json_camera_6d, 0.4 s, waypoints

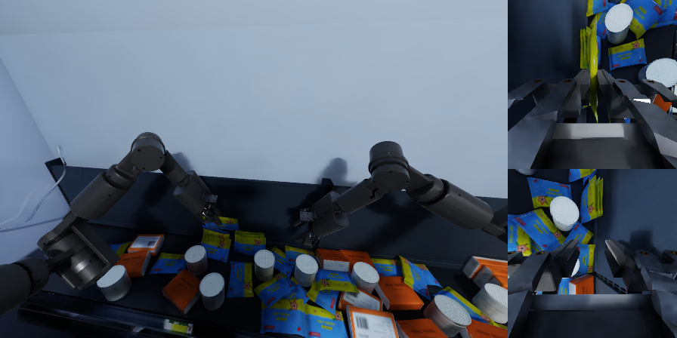R 151 213 588, -33 57 75, 12 -76 63, 38. L -130 180 625, 37 71 60, -13 68 -72, 8. Base. Camera 653, 1 -90 -44
{"right": {"position": [0.151, 0.213, 0.588], "rotation": [-0.937, -0.299, -0.179, 0.122, -0.764, 0.634], "gripper": 0.038}, "left": {"position": [-0.130, 0.180, 0.625], "rotation": [0.920, -0.185, -0.345, -0.132, 0.683, -0.718], "gripper": 0.008}, "base": [0.000, 0.000, 0.000]}

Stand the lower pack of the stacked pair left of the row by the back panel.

{"right": {"position": [0.151, 0.212, 0.587], "rotation": [-0.937, -0.297, -0.183, 0.118, -0.764, 0.635], "gripper": 0.040}, "left": {"position": [-0.054, 0.217, 0.629], "rotation": [0.923, -0.209, -0.322, -0.130, 0.618, -0.775], "gripper": 0.002}, "base": [0.000, 0.000, 0.000]}
